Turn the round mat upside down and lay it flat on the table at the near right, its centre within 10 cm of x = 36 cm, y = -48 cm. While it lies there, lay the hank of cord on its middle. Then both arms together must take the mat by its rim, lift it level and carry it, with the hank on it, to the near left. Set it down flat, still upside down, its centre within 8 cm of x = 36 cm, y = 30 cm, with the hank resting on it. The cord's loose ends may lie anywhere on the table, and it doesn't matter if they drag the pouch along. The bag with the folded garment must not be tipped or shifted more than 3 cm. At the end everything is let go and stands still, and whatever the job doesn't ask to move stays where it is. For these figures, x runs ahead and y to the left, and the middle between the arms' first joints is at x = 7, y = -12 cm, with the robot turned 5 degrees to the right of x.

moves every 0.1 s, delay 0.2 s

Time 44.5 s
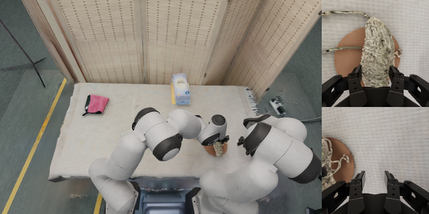C559 R636789351474597503596526487037e594642294 L597791354525597499597475497048e497663316

L503516500
L505516501
L506514501
L507512501
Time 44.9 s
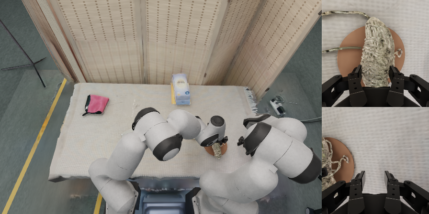C559 R636789351474597503596526487037e594642294 L596793353525597499597475497048e497663316

L507510501500500499537
L507509501500500499537
L507509501500500499537
L507509502500500499531
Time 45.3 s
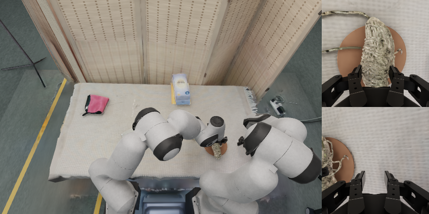C559 R636789351474597503596526487037e594642294 L596794353525597499597475497054e498663317

L506508502500500499519
L505505503500500500507
L504502502
L503499502
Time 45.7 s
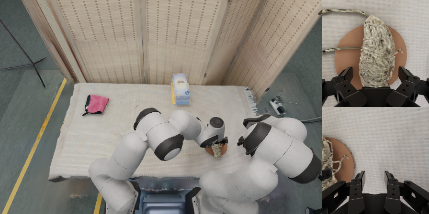C559 R636789351474597503596526487037e594642294 L597796353526597499597474497085e499665317

L501498501
L499498500
L497499499
L497499498
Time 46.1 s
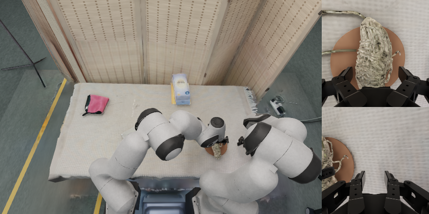C559 R636789351474597503596526487037e594642294 L598796354526597499596474497085e500666318

L497499498
L497499499
L498499499
L495488500500501500500
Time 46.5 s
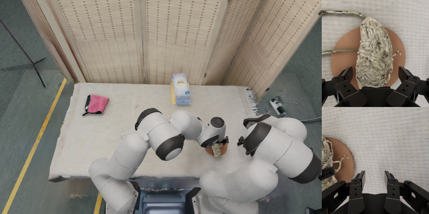C559 R636789351474597503596526487037e594642294 L598796353526597499597474497085e500666318

L491477500
L485469501500503500500
L479462501500503500500
R495501500 L470464501500504500500
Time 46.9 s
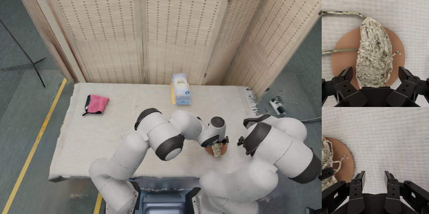C559 R636789351474597503596526487037e594642294 L598795354525597499597475497085e499665317

R490503501 L463468501499505499500
R480506501 L458478500499505499460
R471508501 L455488500498505499460
R464510501 L458502499498505499460
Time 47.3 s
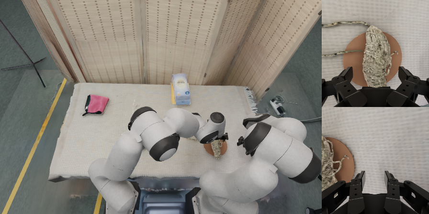C559 R635789351474597503596526488037e594642294 L592785357525597500597475494085e493658315

R461509502 L463512499498505499466
R460508502 L475519497499504498481
R461507502 L486523497499504497492
R467505501 L497521495499504497500
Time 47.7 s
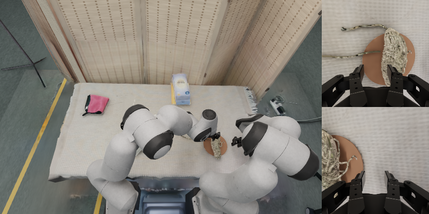C559 R626792352475597502596525489037e592642295 L582786358523597498597477492040e488655316

R473503500 L503520496499503496500
R483500499501503500500 L505515498499503496500
R490498499501503500500 L506510499499502496500
R495496499501503501500 L506505499499502497500
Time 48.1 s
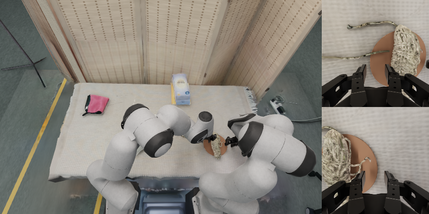C559 R617795353475597501596525490037e590642296 L579792357523597497597477490036e489657317

R496496499501504501500 L506502500500502497500
R496496499501504501500 L506501500500502496500
R496496499501503501500 L506501500500502497500
R496496499 L505502499499501497500
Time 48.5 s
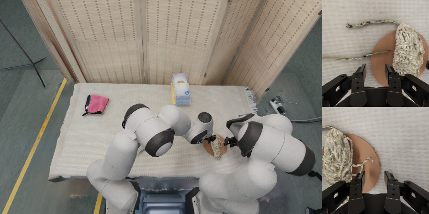C559 R616795353474597502596526489037e590642296 L579793357523597497597477489036e489658318

R497496499 L502503500
R498495499 L501502501
R498495499 L500501502
R499496499
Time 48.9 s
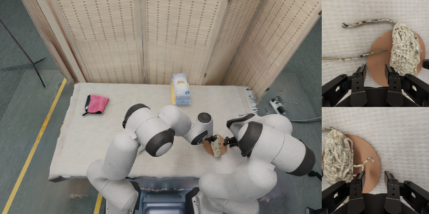C559 R616795353474596502596526487037e590642296 L580793357525597497596475488036e489658318

R499497499
hold
hold
hold
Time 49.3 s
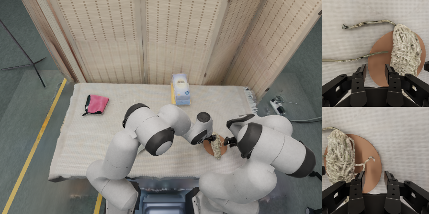C559 R615794353474597503596526487037e589641295 L580793357526597496596474489036e489658319

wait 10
R501506502500500500495 L499505499
R501510503500500500495 L499508499
R502513503500500500495 L500511499
R502514504 L500511500
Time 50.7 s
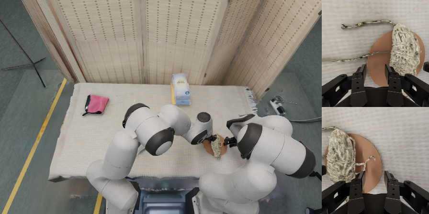C559 R615794352474596503596526487034e589641295 L580794357526597496596474489036e489658319

R504515504 L501512501
R505516505 L502511502
R506515505 L503510503
R506514505 L503509504
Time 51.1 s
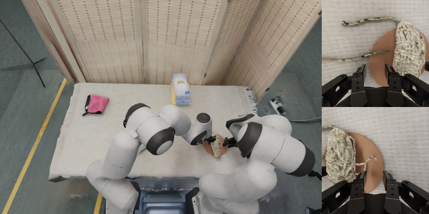C559 R614796352473596502595527486032e590642296 L580796356525597495596475489036e490659320

R506512505 L503508504
R506511506 L504506504
R506510506 L504505504
R506509506 L504505504
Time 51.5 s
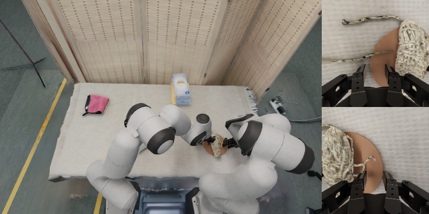C559 R614798352473596502595527486032e591643298 L579798356525597495596475489036e491660321

R506508505 L504504504
R506508505 L504504504
R506507505 L504503504
R506507504 L504503503
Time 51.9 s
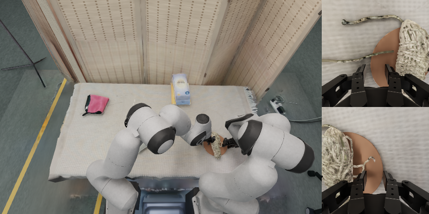C559 R614799352473596503595527486032e591643299 L579798356525597495596475489036e491661321

R504506503 L503503503
R503503501 L502503501
R501502501 L502502500
R501501502 L502501500
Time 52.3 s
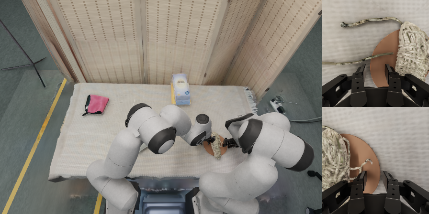C559 R615800353474596503596526487032e592644300 L580799357525597496596474489036e491661321

L502501500
L502501500
L502501500
L502501500
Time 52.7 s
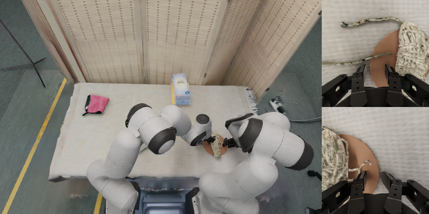C559 R616801354474597503596526487032e593644301 L580799357525597496596474489036e491661321

L502501500
R498498499500500500494 L503501500501501500492
R497497499500500500494 L504500500501501500492
R494498500500500500489 L506500500501501500485
R490498499499500500495 L507501499500500500493
R490498499499500500495 L505500499500500500494
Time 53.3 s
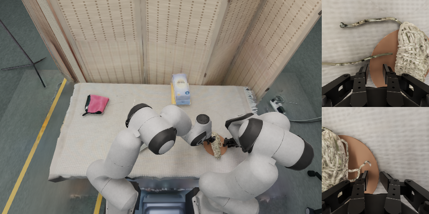C559 R616800354474597503596526487026e593644301 L581799357525597496596474488028e492661321

R488499498 L507500499
R487499498 L507500499
R487499498 L507500499
R487499497 L507500499
R487499497 L507500499
R487499497 L507500499
R487499497 L507500499
R487499497 L507500499
R487497497 L508500499
R487495497 L508500499
R485495498 L511498498
R482495498 L513496498
R480492498 L515489498
R477490499 L517482498
R477485498 L517476497
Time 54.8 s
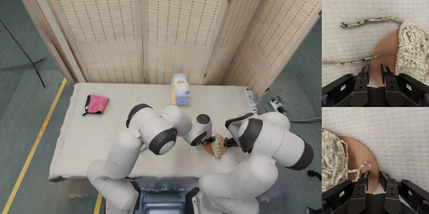C559 R617800354475597504596525487021e592644301 L580799357525597496596475488021e492661321

R477481497 L517471497
R477474496 L516464496
R477468494497500502500 L514459495
R475463492497500503500 L513455494
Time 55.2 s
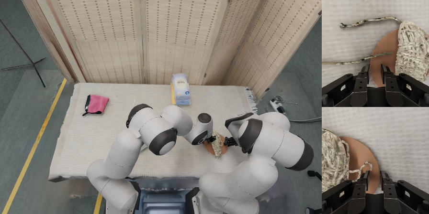C559 R617799356476597505596524487021e591643299 L581797358524597496596476488022e492660320

R475461489496499503500 L512453493
R474468486496499503500 L512461491
R474477484495499503500 L512470490
R473485482495499503500 L511479489
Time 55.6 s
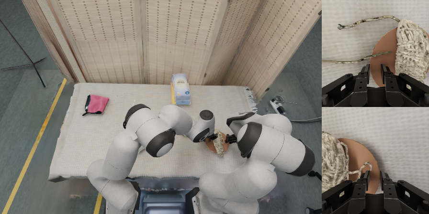C559 R618792358477597507596524487021e589642296 L582790359523597496596476487022e490658318

R473491481494499503500 L511485488
R473492481494499503500 L511486488499498498500
R474492482494499503500 L511486489499498498500
R474492482494499503500 L512485489499498497500
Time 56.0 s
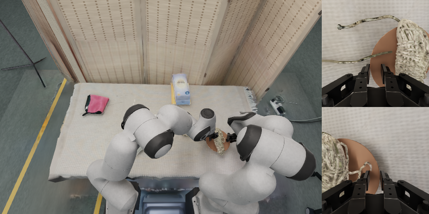C559 R617789358477597508596524487021e587640293 L582787359523597497596477486022e489656316

R474492483494499503500 L512485489500498497500
R474492483495499503500 L512485489500498497500
R470486483495499503500 L508480490500498497500
R467480483495498503500 L504474490500498497500
R455473484495498503500 L493467491500498497500
R445467485495498504500 L482461492500499496500
R433466486495498503500 L470459493500499496500
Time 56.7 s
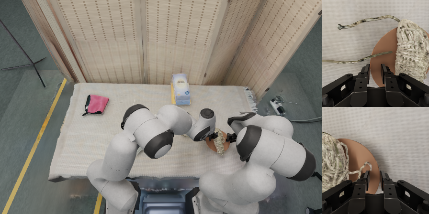C559 R617789358476597508596525487021e587640292 L581787359523597496596476487022e488655316

R426468485495498503500 L463460492500500496500
R436476482495498503500 L474467490500500497500
R440480480495498503500 L478471489500500497500
R440482480495499503500 L477474488500500497500
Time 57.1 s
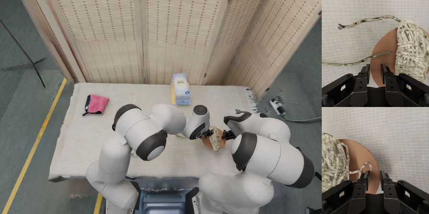C559 R605781361475596507596526488021e580638285 L569780361525597496596475489022e480649312

R434483483495499504500 L471475489500500496500
R431483484495499504500 L468476491501500496500
R426483485496500504500 L463475492501500497500
R425483485497500504500 L462475491501500497500
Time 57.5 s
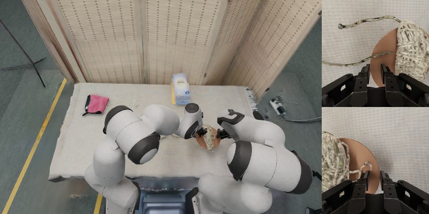C559 R595778361474596506596527489021e576636280 L559777361526596495596473490022e474645307

R428484484497500504500 L466476490501500497500
R428485484497499504500 L465477489501500497500
R428486484496499504500 L465478489501500497500
R431487484496499504500 L468479489501500497500
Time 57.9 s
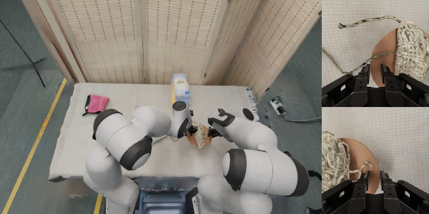C559 R583776362473596506596528490021e572636276 L547775362528596496596472491022e469641302

R430487484496499504500 L467480489
R429487484497499504500 L466480489501500497500
R431488483497499504500 L468481489500499497500
R430488484497499503500 L467481488500499497500
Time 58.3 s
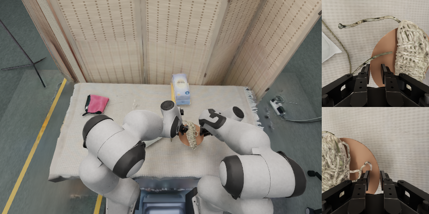C559 R569774363471596505595529491021e569636274 L533773363529596497595471491022e464639295

R430488484497499503500 L467481488500499497500
R433488485497499503500 L470481489500499497500
R432488486498499502500 L469482489500499497500
R431488489498499502500 L468482489500499497500
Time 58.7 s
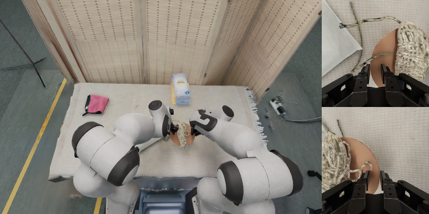C559 R553773362469595504595531492021e567636272 L517772363530595498595470493022e459637288

R433488490 L470483489499499497500
R432488491498498502500 L469484488499498497500
R431489492498498502500 L468484487499498497500
R433490493498498502500 L470485487
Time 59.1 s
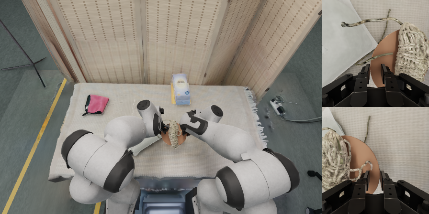C559 R540772362469595503595531494021e566636271 L504771364530595499595470494022e455636283

R431492494497499503500 L468486486499499498500
R430494495497499503500 L467487485
R432495495497499503500 L469488484499499499500
R430496496497498503500 L467489484
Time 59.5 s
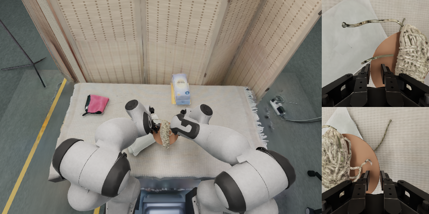C559 R528770362470595503595530496021e564636271 L492771364531595500595469497022e452636278

R429497495497498502500 L466489483498499499500
R431497496497498502500 L468490482
R431497496498498501500 L468490481498499499500
R431497496498497501500 L468491480
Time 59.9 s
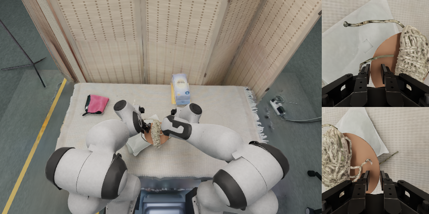C559 R514770362468595502595532498021e563637276 L478770364531595501595469499022e450636275

R434497496498497500500 L471492480498499498500
R433497496498496500500 L470493479497499498500
R432497497498496500500 L469494478497499498500
R434498497499496500500 L472495478497499498500
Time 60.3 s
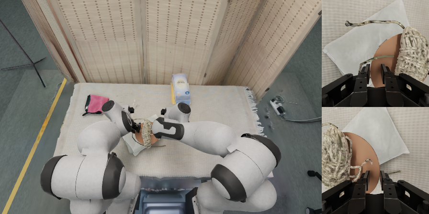C559 R499770362468595500595532500021e561638283 L462770364531595503595469502022e448636272

R433499497499497501500 L471496478497499498500
R433499497500497501500 L471497477497499498500e506502483
R436499497500497501500 L474497478497499498500e507502485
R435499497500497500500 L473498478497499498500
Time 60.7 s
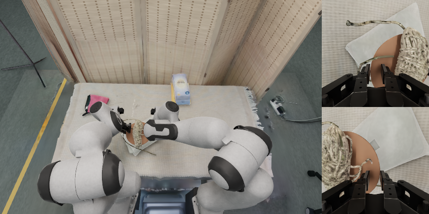C559 R486770361468595498595532503021e560639289 L450770363531595504595469505022e448636271

R434500497500496500500 L472499478496499498500
R436500497500497500500 L475500479496499497500
R436501498500497501500 L474502480495499497500
R435503498501497501500 L474505480495499496500
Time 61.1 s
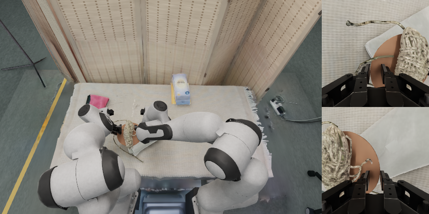C559 R472770361468595496595532507021e557642297 L436770361529595507595470508022e448636271

R437503498501497501500 L476507481494499496500
R436504497501496500500 L475510481494499496500
R435504497501496500500 L474512481494499496500
R438504497501496500500 L477513481493499496500
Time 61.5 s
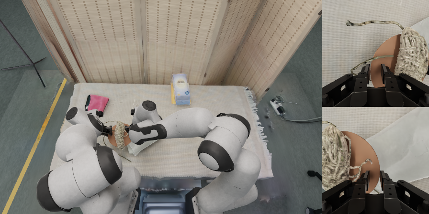C559 R459772360468595495594533510021e553647304 L423770359529595510595470512022e447636272

R437505496501496500500 L477515481493499496500
R437507496501496500500 L477517480494499495500
R440506496502496499500 L480517481494499495500
R440509495502496499500 L480520480494498495500
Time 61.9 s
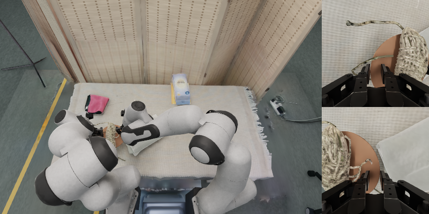C559 R445775360467594493593533514021e546652311 L409773357528595511594471516022e443636278

R440511495502496499500 L480523481495498495500
R443511495502496499500 L483523483495498495500
R445516496503496499500 L486528484496497495500
R450518496503496499500 L490530486497497494500
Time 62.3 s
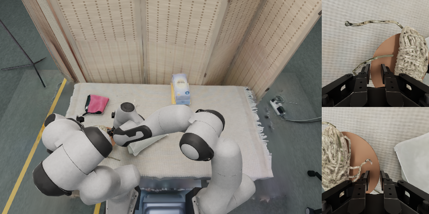C559 R430780358468594490592534519021e538661316 L394778352527596510594472520022e438637286

R455518497503497499500 L495530488497497494500
R465511497503498499500 L504523490497498494500
R471509498503498499500 L510521492497498494500
R476506499504498499500 L515519495498498494500
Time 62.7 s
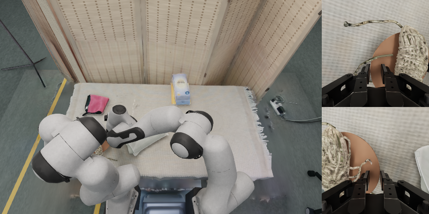C559 R422786357468594488592534522021e532668319 L386784350526596510593472523022e434639294

R478505498504498499500 L517517495499499494500
R479504497504498499500 L518516494499499494500
R480502497504498499500 L518514495499499494500
R481501497504498499500 L519513495499499494500
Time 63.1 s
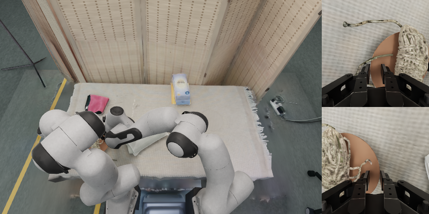C559 R418791357468594487591534523021e528673321 L383789349526596509593473526022e431641300

R482501497504498499500 L520513496499499493500
R483501497505498499500 L521513497499499493500
R484501497505498499500 L522513497499499494500
R484498497505498500500 L522510498500500494500
